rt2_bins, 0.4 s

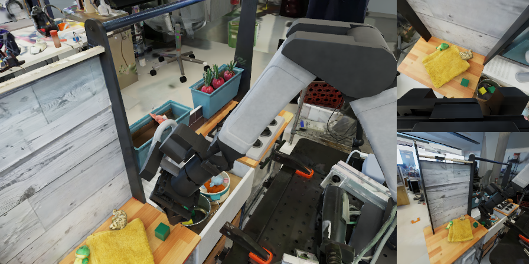R 414 148 220, 50 29 -81, 46 -88 -3, 50. Camera 132 436 777, 47 -63 -61, -80 -60 0

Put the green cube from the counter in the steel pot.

0 140 143 110 124 126 100 78
